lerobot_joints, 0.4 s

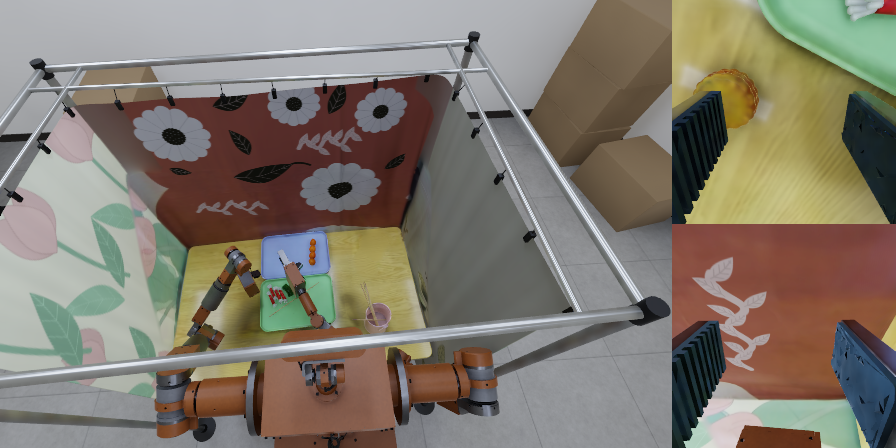R joints 114 -111 -134 -60 80 -22 12, 515 169 170, 89 45 11, 9 5 -99, 49. L joints -119 -79 125 -113 -31 128 12, 441 310 63, 0 0 -100, -87 -49 0, 52. Camera -95 -21 1298, 55 -2 -83, -6 -100 -1
{"right_j1.pos": 114.1, "right_j2.pos": -110.9, "right_j3.pos": -134.1, "right_j4.pos": -60.1, "right_j5.pos": 79.7, "right_j6.pos": -21.5, "right_j7.pos": 11.8, "right_grip.pos": 56, "left_j1.pos": -119.1, "left_j2.pos": -79.4, "left_j3.pos": 125.4, "left_j4.pos": -112.6, "left_j5.pos": -31.2, "left_j6.pos": 127.7, "left_j7.pos": 12.4, "left_grip.pos": 59}

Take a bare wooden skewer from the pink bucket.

{"right_j1.pos": 114.1, "right_j2.pos": -110.9, "right_j3.pos": -134.1, "right_j4.pos": -60.1, "right_j5.pos": 79.7, "right_j6.pos": -21.5, "right_j7.pos": 11.8, "right_grip.pos": 56, "left_j1.pos": -110.9, "left_j2.pos": -87.5, "left_j3.pos": 134.9, "left_j4.pos": -123.9, "left_j5.pos": -23.1, "left_j6.pos": 134.8, "left_j7.pos": -2.0, "left_grip.pos": 35}
